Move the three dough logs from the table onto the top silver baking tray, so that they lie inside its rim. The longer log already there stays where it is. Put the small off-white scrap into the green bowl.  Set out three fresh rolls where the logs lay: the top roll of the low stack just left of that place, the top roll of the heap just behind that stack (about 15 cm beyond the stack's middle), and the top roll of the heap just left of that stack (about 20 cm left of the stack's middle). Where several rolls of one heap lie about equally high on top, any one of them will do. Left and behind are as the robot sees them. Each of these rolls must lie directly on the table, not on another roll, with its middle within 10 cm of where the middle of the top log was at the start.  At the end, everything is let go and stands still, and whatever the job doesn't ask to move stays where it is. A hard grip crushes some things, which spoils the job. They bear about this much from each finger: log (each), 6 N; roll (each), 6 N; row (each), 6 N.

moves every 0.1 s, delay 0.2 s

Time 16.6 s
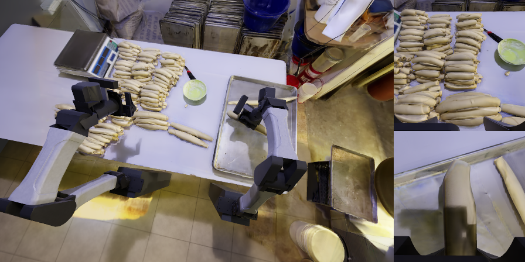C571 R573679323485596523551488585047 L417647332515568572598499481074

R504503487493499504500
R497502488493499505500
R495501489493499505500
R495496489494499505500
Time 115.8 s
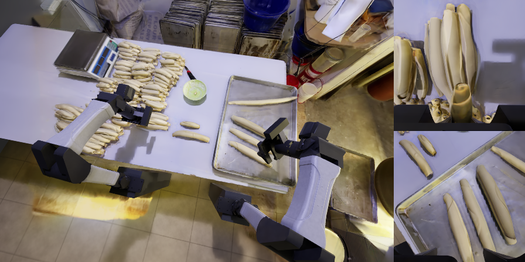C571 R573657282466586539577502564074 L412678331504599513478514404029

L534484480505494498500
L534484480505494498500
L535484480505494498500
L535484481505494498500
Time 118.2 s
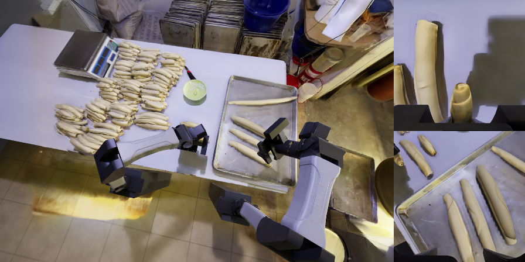C571 R573657282466586539577502564074 L477693298504599510481511402029

L510495503504498498500
L508496504503498499500
L507496504503499499500
L507495503503499499500
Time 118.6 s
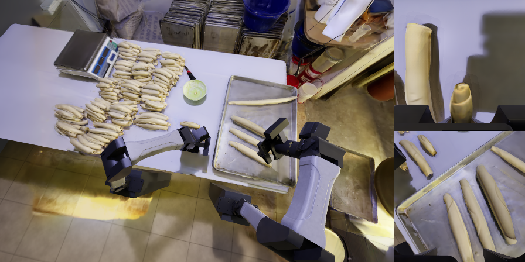C571 R573657282466586539577502564074 L479697297502600509481510402029

L507494503503499499500
L506495503
L506495503502499499500
L505493503
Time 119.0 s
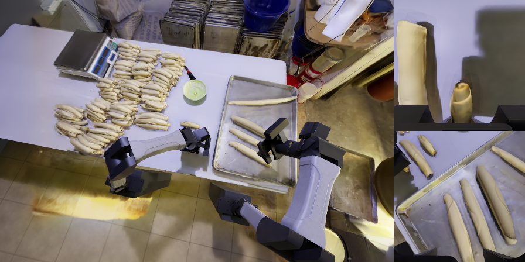C571 R573657282466586539577502564074 L479700297500600509481509402029

L505492503503499499500
L505492502503499499500
L505492502503499499500
L505492503503499498500
L505492503502499498500
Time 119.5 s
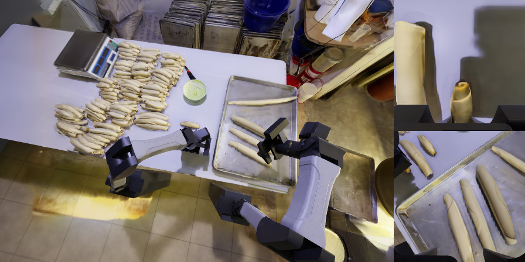C571 R573657282466586539577502564074 L479701297499600509481508402029

L505493503
L504493502
L501496501
L499498499
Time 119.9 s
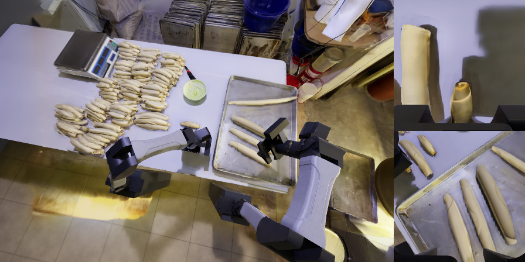C571 R573657282466586539577502564074 L480699298500599510482510402029

L499498499
L499498499
L499498499
L499498499
L499498499
L499498499
L499498499
L499498499
L499498499
L499498499
L499498499
L499498500
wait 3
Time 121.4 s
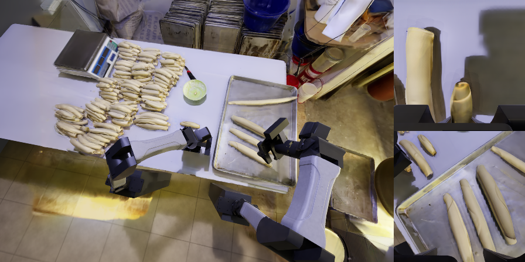C571 R573657282466586539577502564074 L480699298501599511483511402029

hold
L499501500500500500516
L500501500500500500516
L500501500500500500509
hold
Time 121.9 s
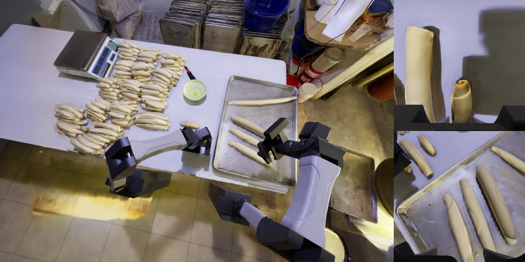C571 R573657282466586539577502564074 L480699298501599511483511402042

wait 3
L500488499
L500476499
L500461498
L503450499
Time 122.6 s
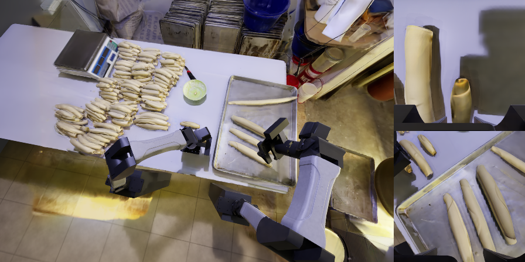C571 R573657282466586539577502564074 L479698298500599510482510402044

L499446497
L492449495
L479456492502500497531
L472461492504500494531
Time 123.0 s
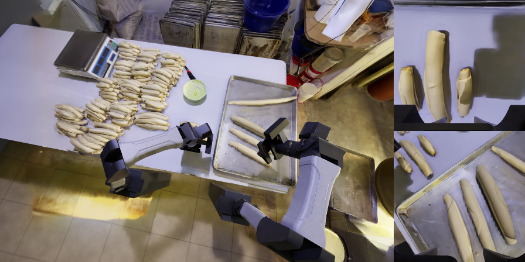C571 R573657282466586539577502564074 L481684298503599512483512402044

L465466492506500491519
L465470495507500489500
L469476500508500488500
L473479504508500488500
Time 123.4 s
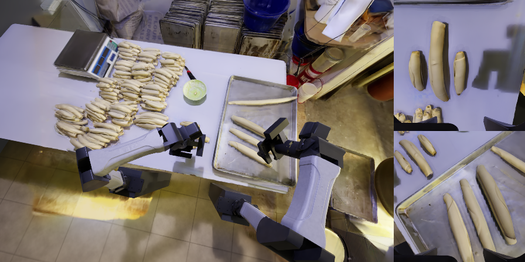C571 R573657282466586539577502564074 L471671294509598515483516403075

L487487506507501491500
L498495507505501495500
L506501507503501498500
L506505507
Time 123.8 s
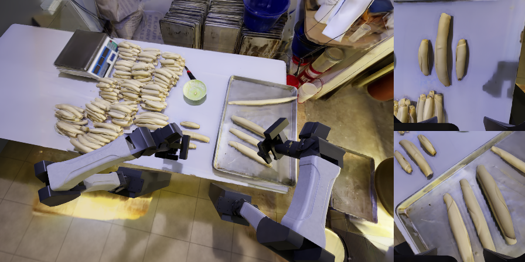C571 R573657282466586539577502564074 L461664293520596522487524404075

L504505506
L503505506
L502505505
L502505503
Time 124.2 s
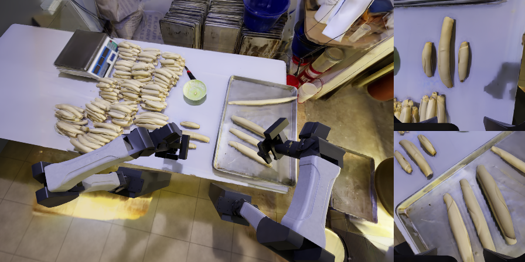C571 R573657282466586539577502564074 L462663293522595523486526404075

L500504502
L500502501
hold
hold
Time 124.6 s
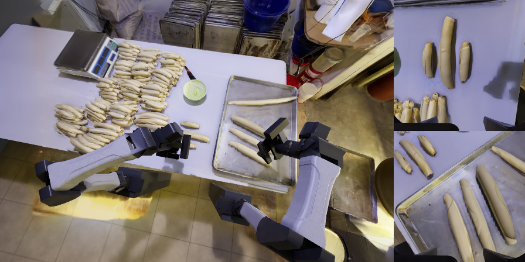C571 R573657282466586539577502564074 L463664294521595523486527405075

hold
L496501509500500501472
L491501519500500502472
L487502529500499503485
L486501534500500503507
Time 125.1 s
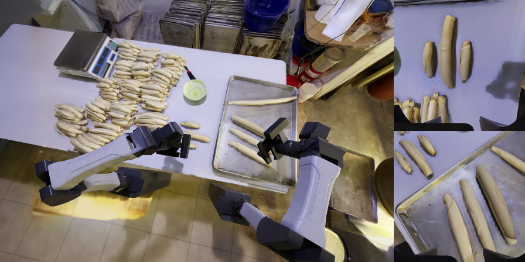C571 R573657282466586539577502564074 L462665296520595524486527405051

L488499536500501502500
L490496537501502502500
L491496537501503502500
L491496536501504502500
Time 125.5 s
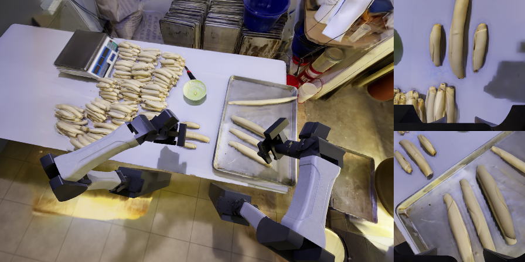C571 R573657282466586539577502564074 L455667307513596524489526404046

L490497536500503502500
L489497536500503502500
L489497536500503502500
L488497535500503503500
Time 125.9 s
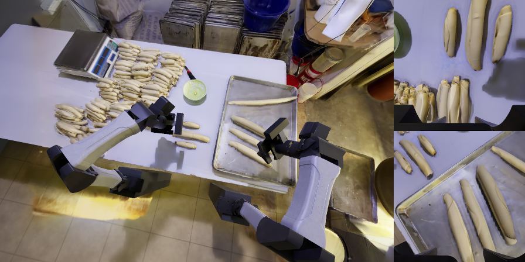C571 R573657282466586539577502564074 L450668320510596525489526404046

L487498535500503503500
L487498535500502504500
L486498534500502504500
L485498535500502504500
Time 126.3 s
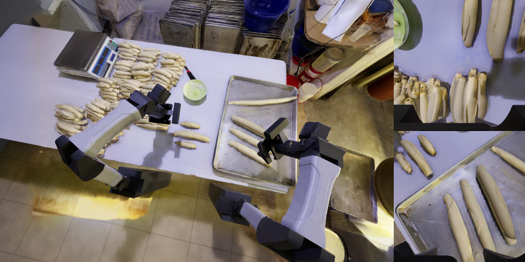C571 R573657282466586539577502564074 L445669333506596526488527404046

L484498535500502505500
L483497534500501505500
L489497522499502504500
L490497518499502504500
